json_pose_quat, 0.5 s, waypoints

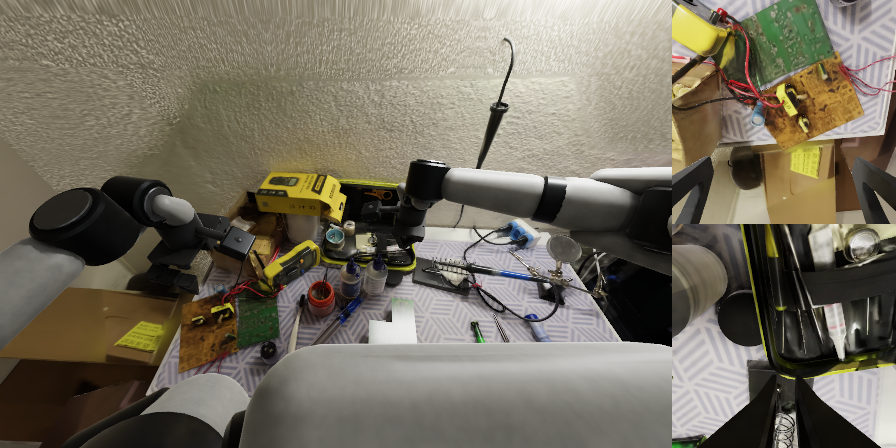R 468 -105 100, 0 0 -100, 97 -26 0, 12. L 331 299 199, 1 1 -100, -98 19 -1, 90. Base. Camera 63 64 592, 69 0 -72, -1 -100 0
{"right": {"position": [0.468, -0.105, 0.100], "rotation": [0.002, 0.794, 0.608, 0.001], "gripper": 0.012}, "left": {"position": [0.331, 0.299, 0.199], "rotation": [0.005, -0.638, 0.770, 0.000], "gripper": 0.090}, "base": [0.000, 0.000, 0.000]}

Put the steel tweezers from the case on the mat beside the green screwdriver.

{"right": {"position": [0.468, -0.103, 0.089], "rotation": [0.001, 0.793, 0.609, 0.001], "gripper": 0.013}, "left": {"position": [0.331, 0.299, 0.200], "rotation": [0.006, -0.637, 0.771, -0.001], "gripper": 0.089}}
